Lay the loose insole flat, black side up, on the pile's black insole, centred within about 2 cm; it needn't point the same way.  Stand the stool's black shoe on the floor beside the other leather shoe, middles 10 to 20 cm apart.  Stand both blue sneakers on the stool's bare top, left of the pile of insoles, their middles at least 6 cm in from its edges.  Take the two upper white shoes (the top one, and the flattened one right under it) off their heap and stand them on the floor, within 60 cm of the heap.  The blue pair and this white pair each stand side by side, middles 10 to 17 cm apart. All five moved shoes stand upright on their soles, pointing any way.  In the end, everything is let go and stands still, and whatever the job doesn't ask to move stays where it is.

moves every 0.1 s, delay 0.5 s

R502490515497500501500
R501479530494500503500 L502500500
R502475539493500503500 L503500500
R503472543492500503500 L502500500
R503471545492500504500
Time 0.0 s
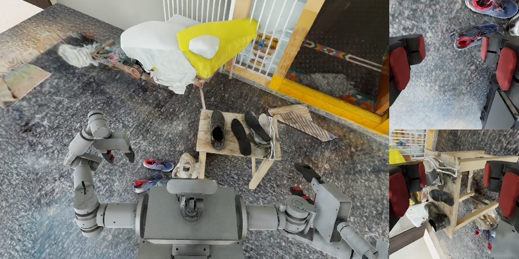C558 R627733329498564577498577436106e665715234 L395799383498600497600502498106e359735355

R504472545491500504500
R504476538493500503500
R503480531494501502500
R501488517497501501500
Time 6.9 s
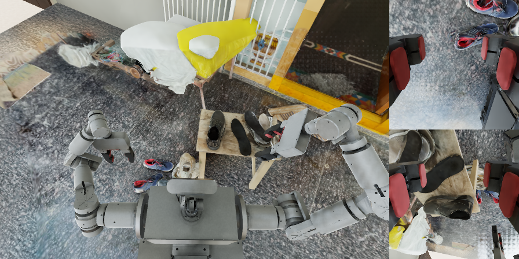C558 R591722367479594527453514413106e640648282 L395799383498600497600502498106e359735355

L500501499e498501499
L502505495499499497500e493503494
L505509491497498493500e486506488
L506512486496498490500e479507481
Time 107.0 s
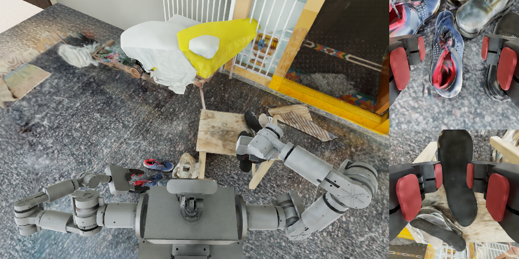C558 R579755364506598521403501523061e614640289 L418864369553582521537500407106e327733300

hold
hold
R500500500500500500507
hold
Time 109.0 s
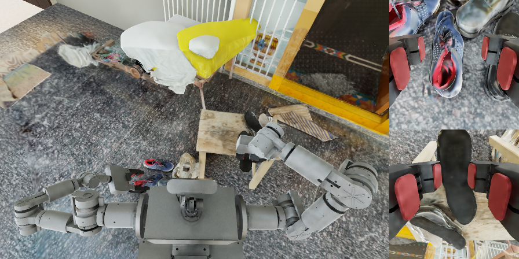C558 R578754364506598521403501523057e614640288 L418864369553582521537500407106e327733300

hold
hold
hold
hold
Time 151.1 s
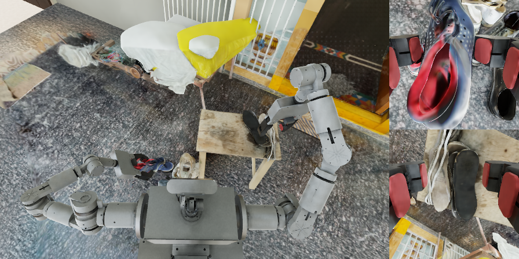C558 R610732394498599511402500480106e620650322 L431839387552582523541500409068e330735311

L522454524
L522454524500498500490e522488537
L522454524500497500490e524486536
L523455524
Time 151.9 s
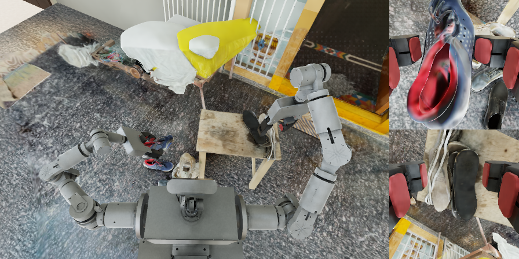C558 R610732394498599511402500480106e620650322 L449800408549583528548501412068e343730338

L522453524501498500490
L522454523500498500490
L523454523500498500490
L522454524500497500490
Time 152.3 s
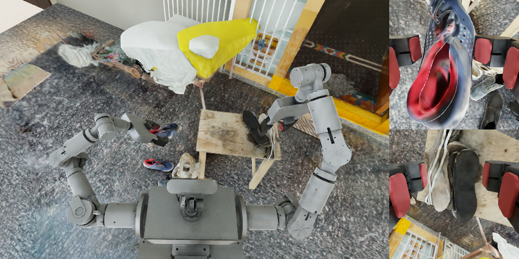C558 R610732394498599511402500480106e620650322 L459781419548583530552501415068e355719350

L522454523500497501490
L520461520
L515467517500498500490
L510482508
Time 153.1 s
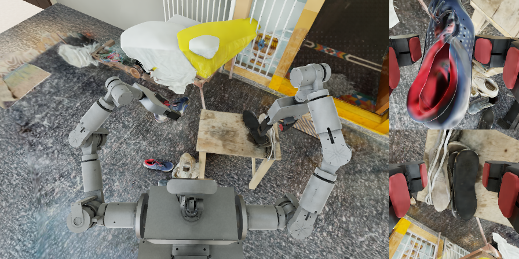C558 R610732394498599511402500480106e620650322 L477743439545582534559501419068e387691359

hold
L514497496500501500490e506496499
L549490484501502499490e523486496
L589486465501503498490e542475490
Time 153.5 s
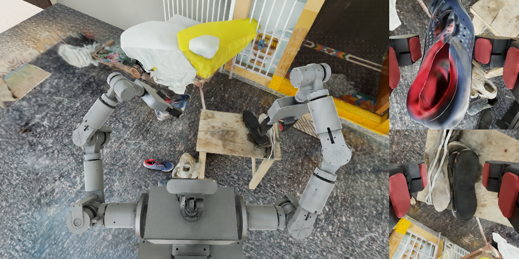C558 R610732394498599511402500480106e620650322 L478741439545583534559501419069e392687359

L613492447501504499490e559468481
L619504435e569468472
L607518433499500501490e570474465
L585530440498498501490e563482464
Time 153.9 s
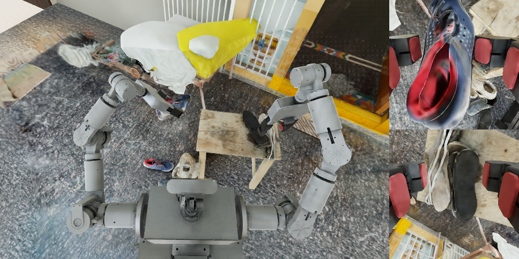C558 R610732394498599511402500480106e620650322 L483740438545583534559501419069e396685358

L560531455499497501490e547490468
L533522475500497501490e528496480
L512509491e510498492
L502501499
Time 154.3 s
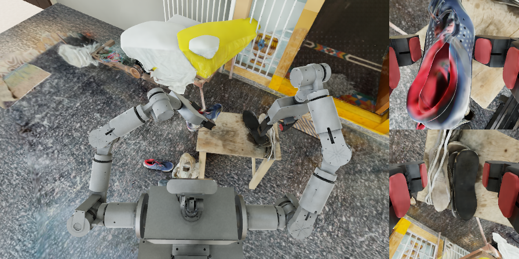C558 R610732394498599511402500480106e620650322 L529739414548581533556501417069e418674349

hold
hold
hold
hold
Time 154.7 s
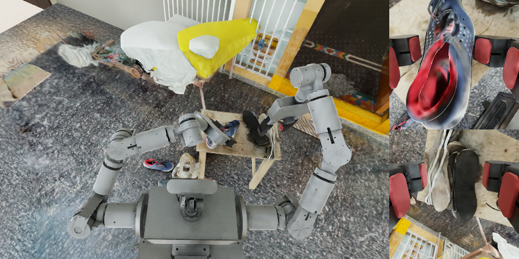C558 R610732394498599511402500480106e620650322 L550750398545583534559501419069e437670338

hold
hold
L499509501e495503506
L499524501e490510516
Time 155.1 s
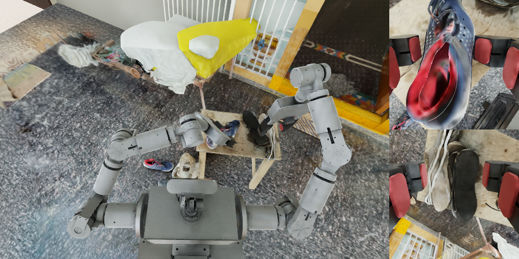C558 R610732394498599511402500480106e620650322 L550749398545583534559501419069e437670337

L500526500e490512517
L500513500e495507509
L501502500
hold
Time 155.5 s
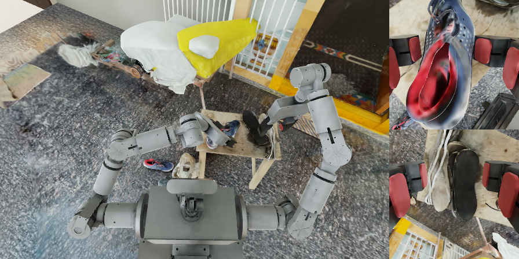C558 R610732394498599511402500480106e620650322 L550750398545582534559501419069e437671338

hold
hold
hold
hold
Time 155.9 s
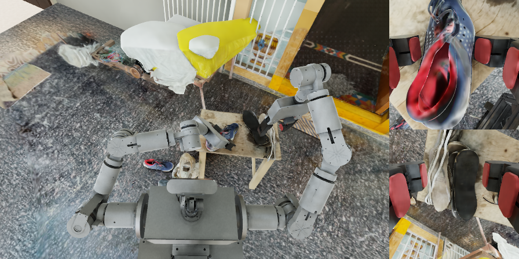C558 R610732394498599511402500480106e620650322 L550758398545583534559501419069e435674342

hold
hold
hold
hold
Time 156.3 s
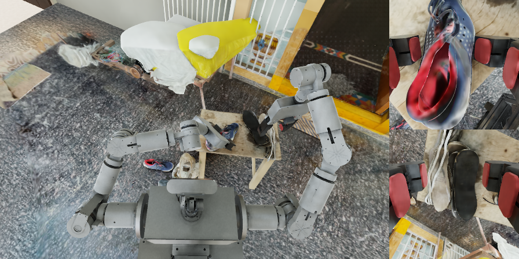C558 R610732394498599511402500480106e620650322 L550757398545583534559502419069e435674342

hold
hold
hold
hold
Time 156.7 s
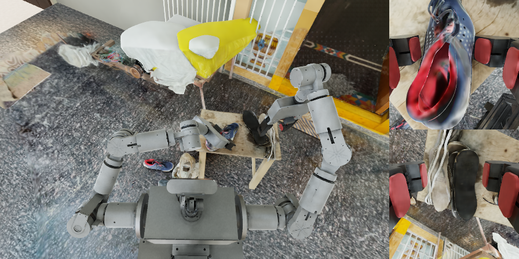C558 R610732394498599511402500480106e620650322 L550757398545583534559502419069e435674342

hold
hold
hold
hold
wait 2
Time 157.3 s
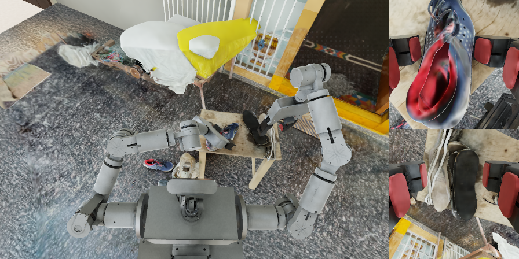C558 R610732394498599511402500480106e620650322 L550757398545583534559502419069e435674342

hold
hold
hold
hold
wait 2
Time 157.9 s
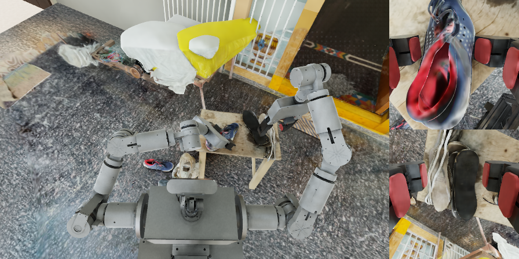C558 R610732394498599511402500480106e620650322 L550757398545583534559502419069e435674342

hold
hold
hold
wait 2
L500500500500500500540
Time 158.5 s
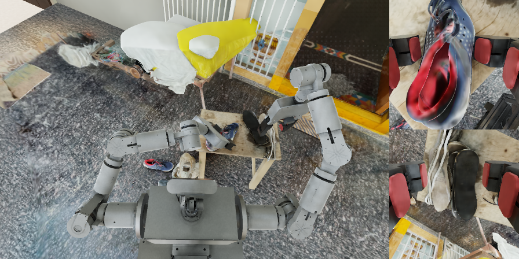C558 R610732394498599511402500480106e620650322 L550757398545583534559502419069e435674342

L500500500500500500540
L500500500500500500540
L500501500500500500505
L500501500500500500515
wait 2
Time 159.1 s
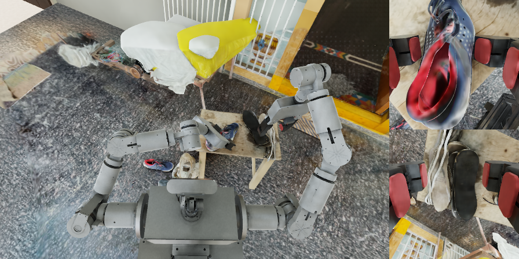C558 R610732394498599511402500480106e620650322 L550757398545582534559502419086e435674342

hold
hold
L497483498
L494466496
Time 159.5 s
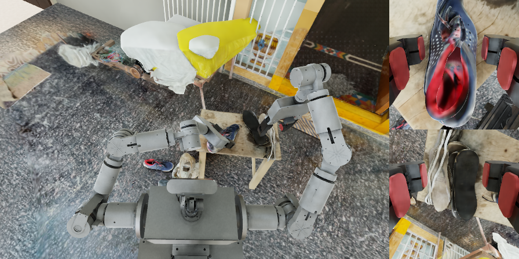C558 R610732394498599511402500480106e620650322 L550757399545582535559502419106e435674342

L485459496
L477458498
L467465500
L460470503
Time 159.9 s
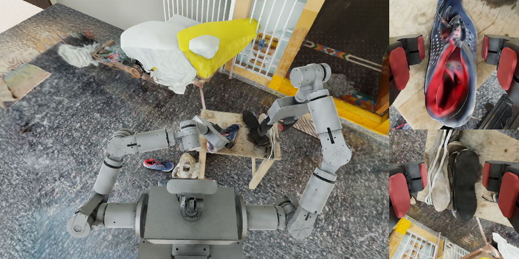C558 R610732394498599511402500480106e620650322 L549756398545583534559501419106e434673342

L457472504
L456473506
L456473505
L456473505
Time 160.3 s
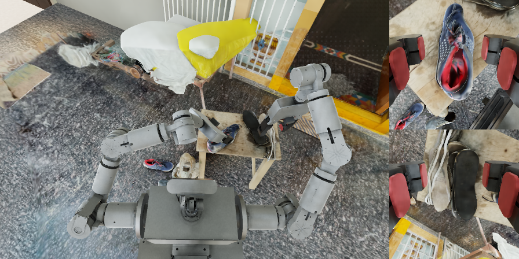C558 R610732394498599511402500480106e620650322 L542739397545582534559501419106e430668339

L457473504
L457473505
L463478504
L470481503
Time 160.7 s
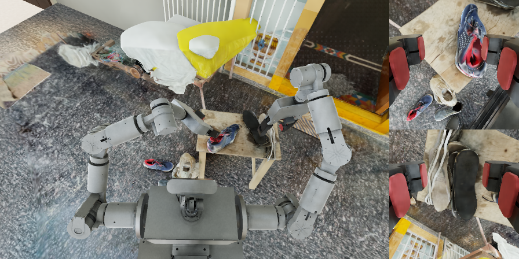C558 R610732394498599511402500480106e620650322 L524727400545582535559501420106e416663340

L484490501
L496498500
hold
hold
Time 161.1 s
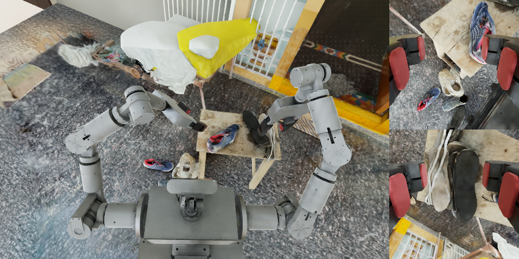C558 R610732394498599511402500480106e620650322 L506716402545582535560501420106e404661339

hold
hold
hold
hold
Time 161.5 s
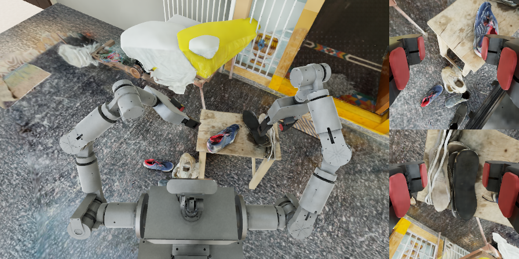C558 R610732394498599511402500480106e620650322 L500712403545582534560501420106e401660339

hold
hold
hold
L500502501e497501501
L499504504500502499500e496504504
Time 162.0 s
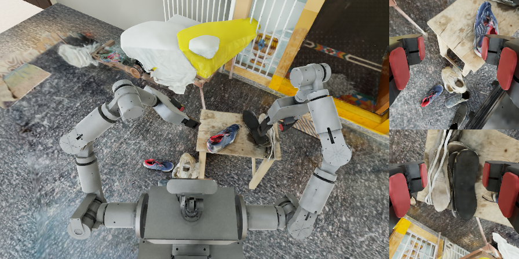C558 R610732394498599511402500480106e620650322 L500712403545582534560501420106e401660339

L498507508500504499500e493508508
L497512512500505499500e494511512
L495517515499506499500e492515515
L493521519499507499500e491518517
L492527522500509499500e488522519
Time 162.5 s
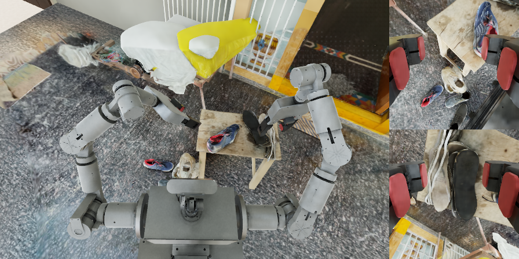C558 R610732394498599511402500480106e620650322 L500713403545582534559501419106e401661339

L490532524500510498500e485526520
L487537526500509498500e483530520
L484543527501509498500e482534519
L481550527501510498500e481538518
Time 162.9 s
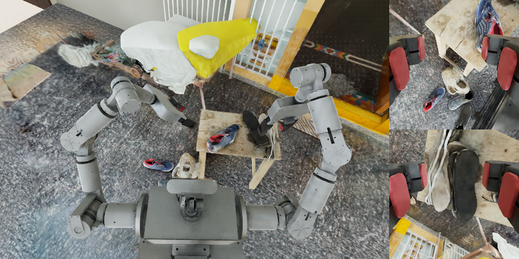C558 R610732394498599511402500480106e620650322 L498719408549582529551500414106e397666345

L478555526501510498500e481541516
L475561524502510498500e480543514
L471567521502509499500e478545510
L469572517502508499500e479545507
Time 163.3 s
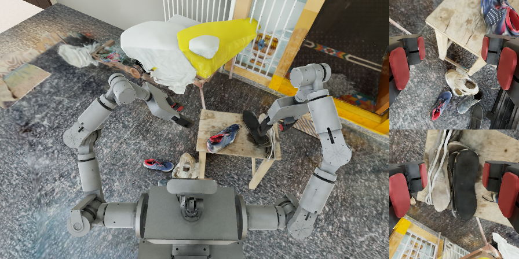C558 R610732394498599511402500480106e620650322 L494733419555581522538499408106e391678353

L467576512503508499500e478546503
L464578508504508500500e479545499
L462583501503508501500e482545497
L460582495503508502500e484542494
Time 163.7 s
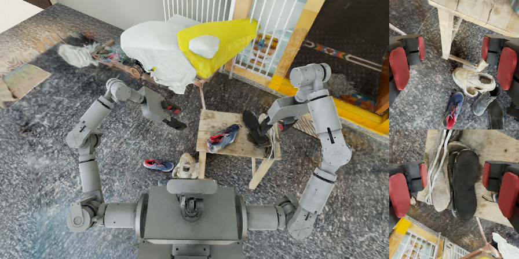C558 R610732394498599511402500480106e620650322 L485757429560578515523501403106e383695359

L459582489503508503500e484541491
L459579484502507503500e484538488
L460577479502507503500e485535486
L461571476502507503500e485531485
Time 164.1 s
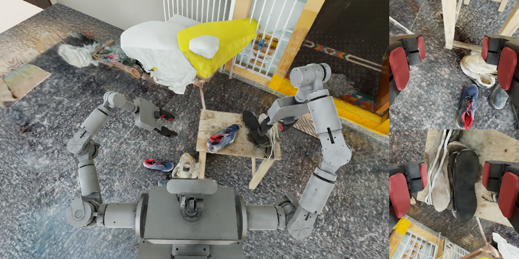C558 R610732394498599511402500480106e620650322 L471789434562577511510506401106e374714361

L462564474502506503500e487527484
L466557473501506503500e488523485
L470550474501506503500e491519487
L474542475501505503500e491516487
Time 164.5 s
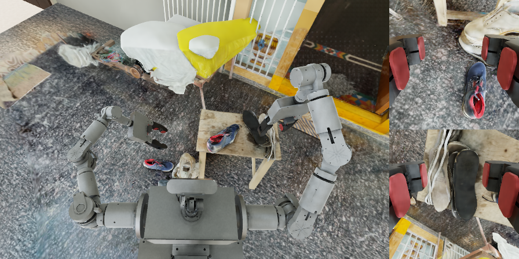C558 R610732394498599511402500480106e620650322 L454823429561579507497511401106e367730357

L479532480501503503500e492512488
L485523485500502502500e495509492
L490513491e498505496
L496504497e499501499
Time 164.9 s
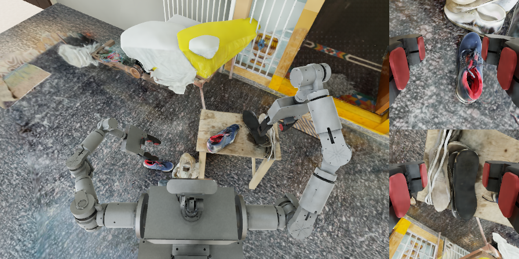C558 R610732394498599511402500480106e620650322 L438849419558582503487513402106e361741351

hold
hold
hold
hold
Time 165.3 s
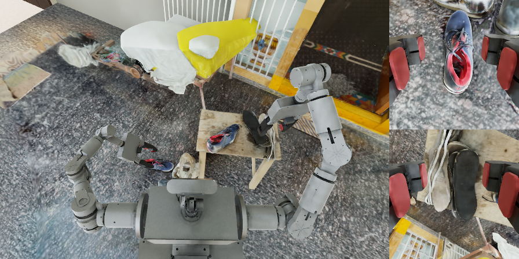C558 R610732394498599511402500480106e620650322 L430861412555584501482513403106e358746347

hold
hold
hold
hold
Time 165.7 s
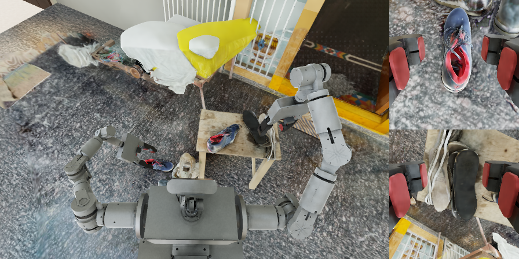C558 R610732394498599511402500480106e620650322 L429862411555584501482513403106e358747346

hold
hold
hold
hold
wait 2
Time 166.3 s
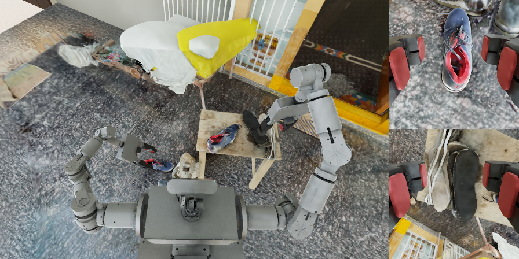C558 R610732394498599511402500480106e620650322 L429862411555584501482513403106e358747346

hold
hold
hold
hold
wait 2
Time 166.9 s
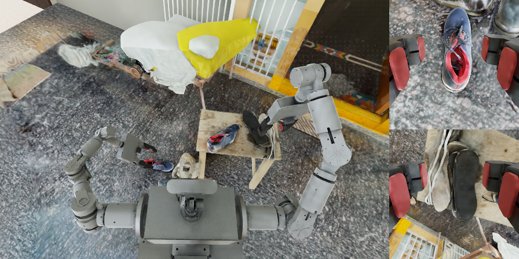C558 R610732394498599511402500480106e620650322 L429862411555584501482513403106e358747346

hold
hold
hold
hold
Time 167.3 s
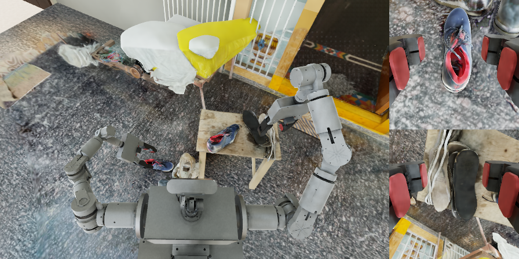C558 R610732394498599511402500480106e620650322 L429862411555584501482513403106e358747346

hold
hold
hold
hold
hold
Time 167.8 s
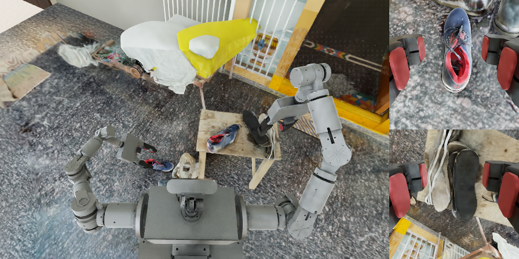C558 R610732394498599511402500480106e620650322 L429862411555584501482513403106e358747346

hold
hold
hold
hold
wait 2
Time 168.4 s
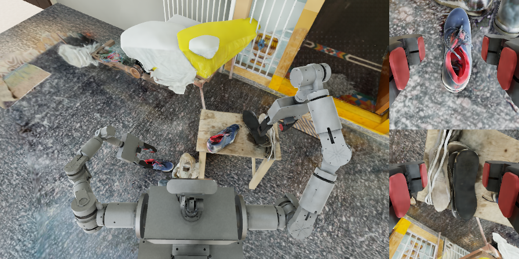C558 R610732394498599511402500480106e620650322 L429862411555583501482513403106e358747346

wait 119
L501506501501498500500
L502512502501496500500
L502514502500494500500
L501514503500493500500
L501509502500496500500
L501510500
L502513500500499500500
L503514501
L503514500500499500500
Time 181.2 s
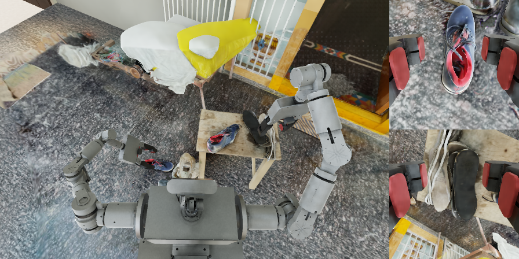C558 R610732394498599511402500480106e620650322 L431866413555583506489514402106e356749344

L502509500
L502509499
L502512499
L503514499
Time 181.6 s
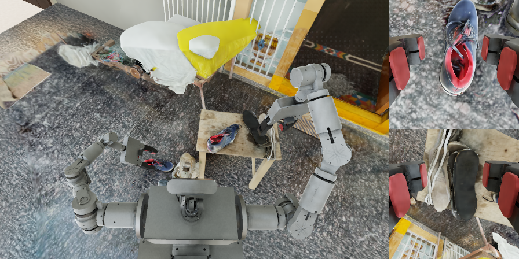C558 R610732394498599511402500480106e620650322 L431871413555583507492514401106e357751343

L502513500
L503512500
L503513499
L503514499
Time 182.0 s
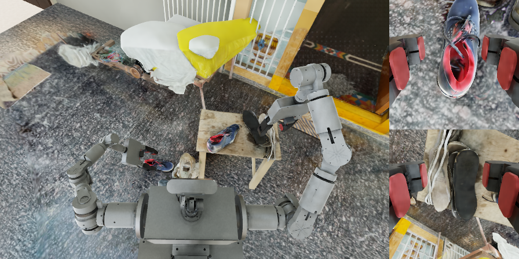C558 R610732394498599511402500480106e620650322 L432876413555583508492514401106e359753344

L503511499
L501505500
hold
L501500500500499500460
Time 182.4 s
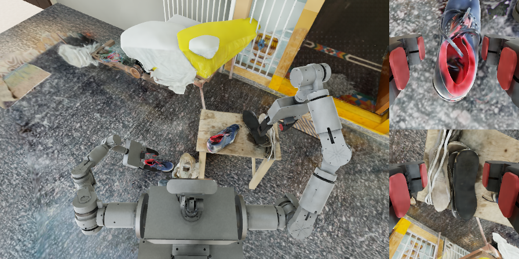C558 R610732394498599511402500480106e620650322 L432882413554584508492514401106e363756344

L501500500500500500460
L501500499500500500460
L500500499500500500460
L499500501500500500460
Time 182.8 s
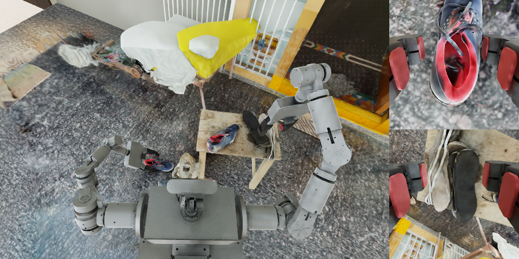C558 R610732394498599511402500480106e620650322 L433885413554584508492514401106e366758345

L500500500500500500460
L501500500500500500460
L500482500
L500464500
